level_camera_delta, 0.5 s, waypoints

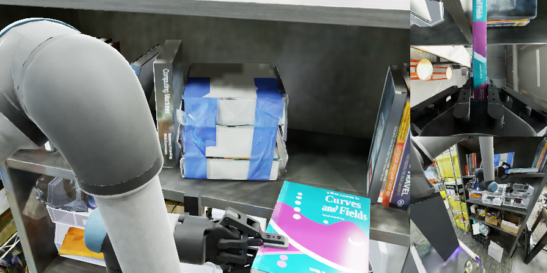R 108 435 448, 99 0 -17, -1 -100 -2, 22. Camera 460, 0 47 89, 100 0 0

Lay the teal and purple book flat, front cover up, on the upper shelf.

R515507539500500500478
